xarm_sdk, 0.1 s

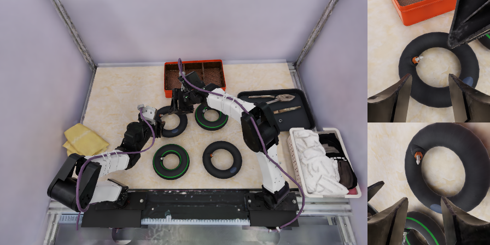R 377 90 109, 25 64 -73, 25 -77 -59, 45. L 328 163 112, 89 -38 -26, -39 -92 1, 51. Camera -160 10 979, 48 4 -88, 1 -100 -4
right.set_servo_cartesian([376.9, 89.8, 109.1, -141.1, -20.5, 2.4])
right.set_gripper_position(455)
left.set_servo_cartesian([328.0, 163.0, 112.4, 177.4, -75.2, -20.4])
left.set_gripper_position(507)

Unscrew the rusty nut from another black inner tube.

right.set_servo_cartesian([386.4, 103.3, 89.3, -140.0, -19.1, -1.6])
right.set_gripper_position(459)
left.set_servo_cartesian([325.5, 151.5, 95.6, 179.6, -76.2, -29.9])
left.set_gripper_position(498)
